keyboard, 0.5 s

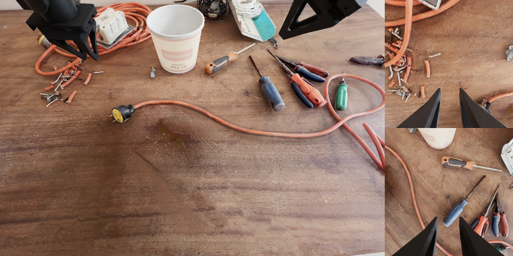R 164 161 284, -32 91 28, 66 0 75, 29. L -232 253 335, 1 100 7, 100 0 -9, 25. Base. Camera 340, 0 87 50, 100 0 0

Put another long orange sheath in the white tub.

R> z2 L> a45 f30 s24 k2 e1 z2
